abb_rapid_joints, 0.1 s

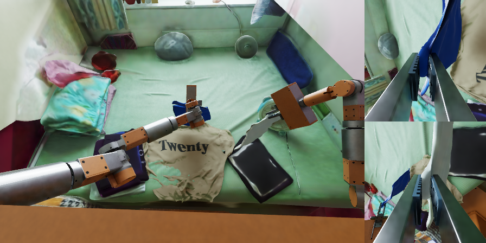R joints 134 -64 -96 -85 41 102 67, 562 -370 419, 39 24 -89, -76 -46 -46, 9. L joints -128 -116 144 -39 24 58 21, 701 -19 339, 70 -1 -71, -71 0 -71, 9. Torso joints 134. Base. Camera 61 0 1009, 61 2 -79, 3 -100 -1
T_ROB_R: MoveAbsJ [134.1,-63.9,-95.9,-84.6,41.5,101.7,67.5], vmax, fine, tool0;
T_ROB_R: g_MoveTo 9.1;
T_ROB_L: MoveAbsJ [-127.9,-116.1,144.1,-38.7,24.3,58.5,21.2], vmax, fine, tool0;
T_ROB_L: g_MoveTo 9.1;
Set_torso [133.7];
Set_base [0.0,0.0,0.0];

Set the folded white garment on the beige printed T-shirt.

T_ROB_R: g_MoveTo 0.0;
T_ROB_L: MoveAbsJ [-126.8,-115.9,144.5,-38.8,25.1,58.3,20.6], vmax, fine, tool0;
T_ROB_L: g_MoveTo 0.0;
